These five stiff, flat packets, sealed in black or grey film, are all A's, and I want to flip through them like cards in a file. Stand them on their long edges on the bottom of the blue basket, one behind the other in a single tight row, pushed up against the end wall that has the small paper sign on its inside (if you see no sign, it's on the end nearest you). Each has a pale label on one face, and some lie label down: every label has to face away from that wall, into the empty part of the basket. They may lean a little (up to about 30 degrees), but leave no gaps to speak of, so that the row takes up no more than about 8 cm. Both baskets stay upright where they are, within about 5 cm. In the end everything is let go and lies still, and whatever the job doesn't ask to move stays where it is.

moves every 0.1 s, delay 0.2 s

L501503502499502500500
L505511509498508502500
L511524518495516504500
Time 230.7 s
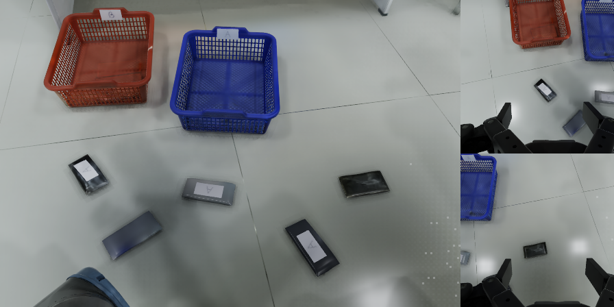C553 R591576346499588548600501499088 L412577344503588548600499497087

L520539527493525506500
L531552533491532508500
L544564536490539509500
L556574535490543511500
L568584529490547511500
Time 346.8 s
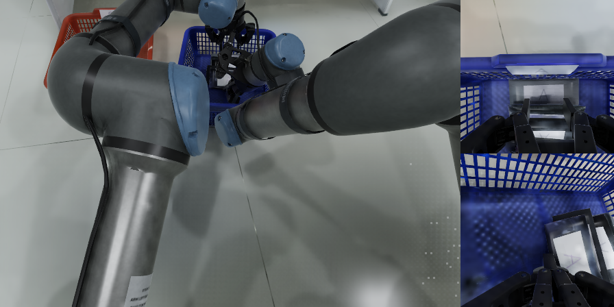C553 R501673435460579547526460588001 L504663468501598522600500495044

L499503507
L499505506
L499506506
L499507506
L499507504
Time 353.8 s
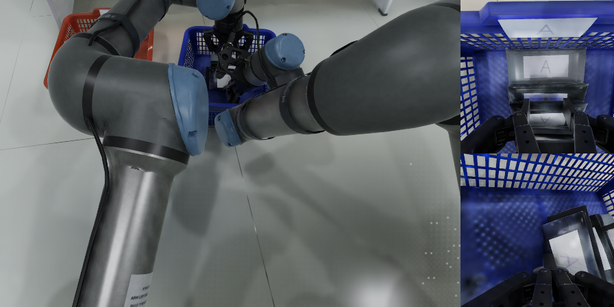C553 R501673435460579547526460588001 L503666458500600504600500495044

L500501497
L501497499
L501496499
L501497500
L501498499
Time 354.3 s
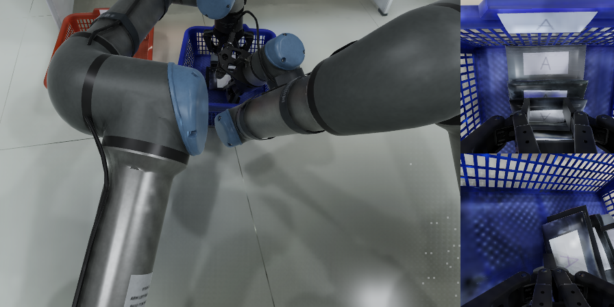C553 R501673435460579547526460588001 L503666457500600503600500495044

L501498500
hold
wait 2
L500498503
L500496506
L501497510501500500500
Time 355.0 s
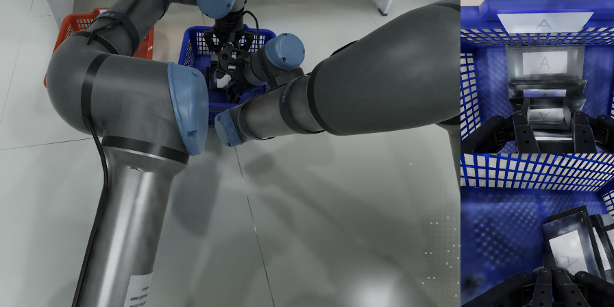C553 R501673435460579547526460588001 L503665456500600504600500495044

L500501512502500500500
L500502514504500500500
L499502515505500500500
L499503515506500500500
L499504515505500500500
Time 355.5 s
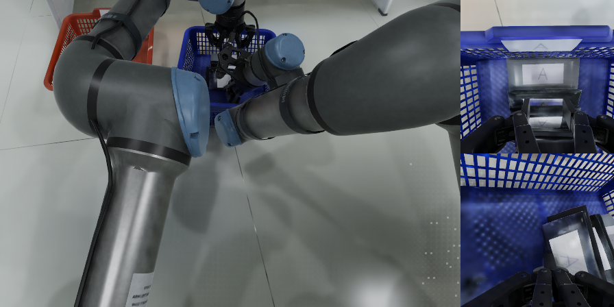C553 R501673435460579547526460588001 L504663461501600508600500495044

L499504515505500500500
L499503516505500500500
L498504510504500500500
L498504509503500500500
L498504509503500500500
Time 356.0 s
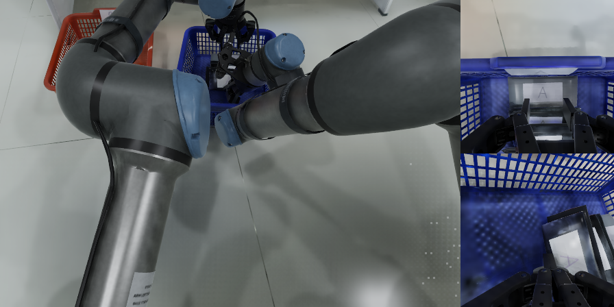C553 R501673435460579547526460588001 L504662467501599516600500495044

L499501510504500500500
L499507508
L498508506502500501500
L499507506
L498510503
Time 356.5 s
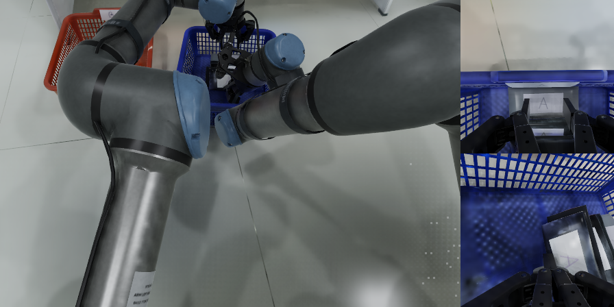C553 R501673435460579547526460588001 L504663472502598521600499495044

R500499501 L500509502
R500499502 L499510502
R500499503 L499509502
R500499503 L499508501
R500500503 L499508501
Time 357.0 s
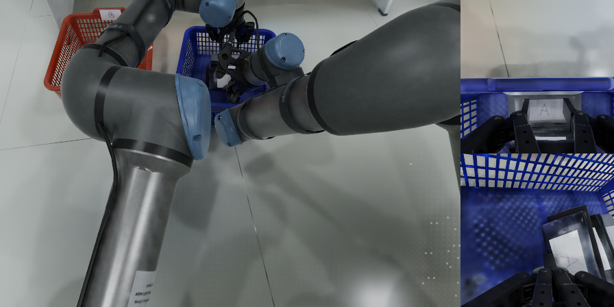C553 R501673435461579547526460588001 L504666473501597522600500495044

R500500503 L499508501
R500500503 L499508500
R500500502 L499507501
R500500502 L499506501
R500500502 L499507501
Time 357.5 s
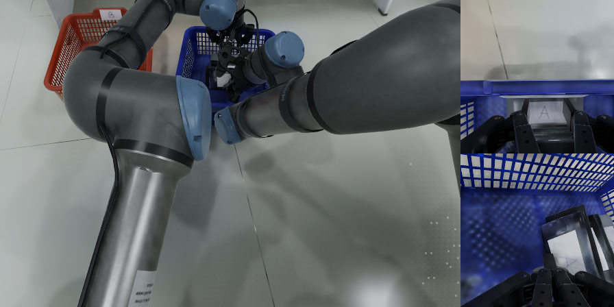C553 R501673436461579547526460588001 L504668473501597522600500495044

R500500503 L499506501
L499506501
R500500502 L499505500
R500500502 L498504500
R501500503 L498504500
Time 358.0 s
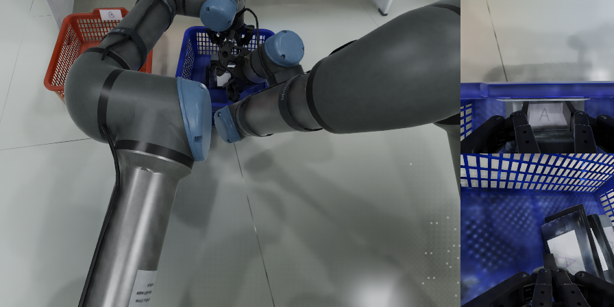C553 R501673437460579547526460588001 L504669474501597522600500495044

R501500502 L499502500
R500500502 L499502500
R500500503 L499502500
R500500503 L499502500
R500500502
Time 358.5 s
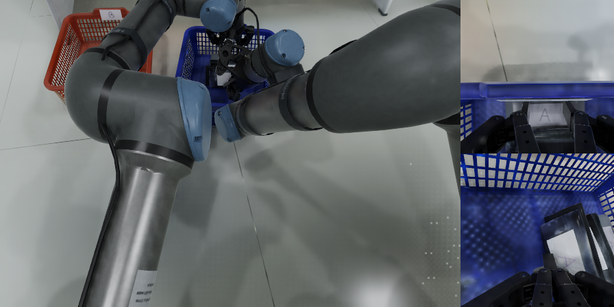C553 R501673438460579547526460588001 L504669474501597522600500495044

R500499502
R500499503
R500500503
hold
hold
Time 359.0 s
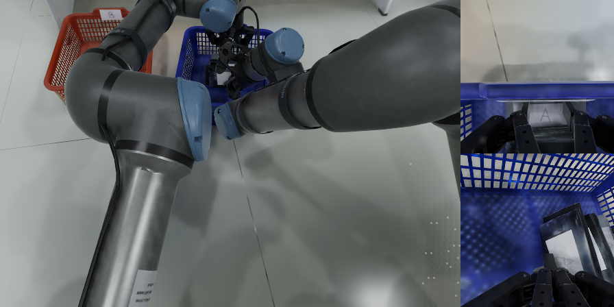C553 R501673439460579547526460588001 L504670474501597522600500495044

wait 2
R500499502
R500499503
R500500503
R501501503
R501500503
R500500503
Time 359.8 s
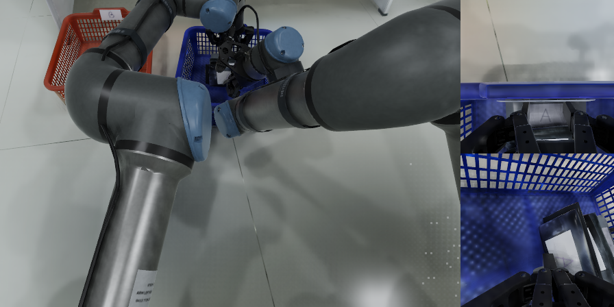C553 R501673440460579547526460588001 L504670474501598522600500495044

hold
R500500502
R500500502
R500500503
R500500502
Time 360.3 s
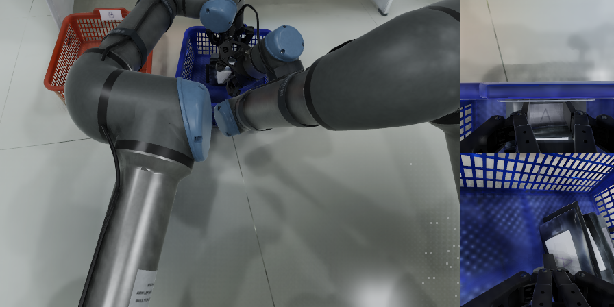C553 R501673441460579547526460588001 L504670474501598522600500495044

R500500503
R500500503
R500500503
R501500502
hold
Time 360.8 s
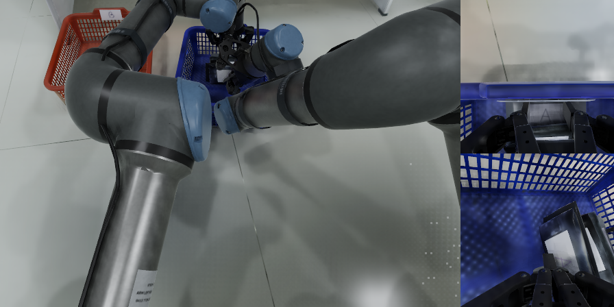C553 R501673443460579547526460588001 L504670474501598522600500495044

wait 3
R500500501
R500500502
R500500503
R500500503
R500500503
